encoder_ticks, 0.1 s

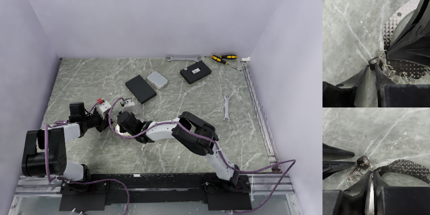R joints 63 127 76 18 21 36, 293 180 25, 68 53 -51, 42 -85 -32, 4. L joints 6 83 25 9 45 38, 297 226 34, 53 -67 -52, -78 -63 2, 10. Camera -175 7 957, 51 -3 -86, -1 -100 3
2766,3494,2913,2249,2292,2454,4,2112,2998,2336,2153,2562,2480,10

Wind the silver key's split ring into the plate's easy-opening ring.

2769,3490,2913,2263,2295,2460,0,2113,3007,2334,2177,2597,2491,11
